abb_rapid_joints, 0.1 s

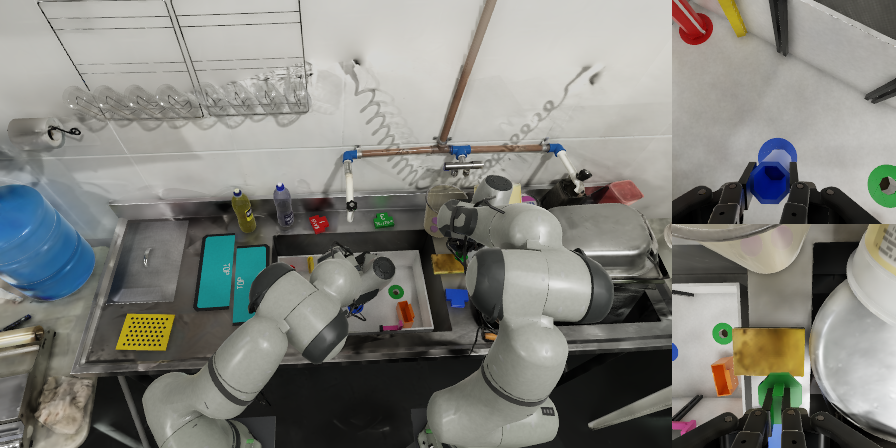R joints -2 13 -11 -130 5 142 -19, 517 -429 115, -1 0 -100, 1 -100 0, 10. L joints -54 50 12 -106 18 158 -95, 484 -94 -85, 24 15 -96, 51 -86 0, 33. Camera -122 16 1250, 56 -3 -83, -5 -100 0
T_ROB_R: MoveAbsJ [-1.8,13.2,-11.5,-129.8,5.1,141.8,-18.7], vmax, fine, tool0;
T_ROB_R: g_MoveTo 9.8;
T_ROB_L: MoveAbsJ [-54.4,50.5,12.1,-106.5,17.6,158.1,-94.5], vmax, fine, tool0;
T_ROB_L: g_MoveTo 33.1;

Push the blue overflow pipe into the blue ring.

T_ROB_R: g_MoveTo 0.2;
T_ROB_L: MoveAbsJ [-54.4,51.0,12.4,-106.7,17.4,158.7,-95.2], vmax, fine, tool0;
T_ROB_L: g_MoveTo 0.4;
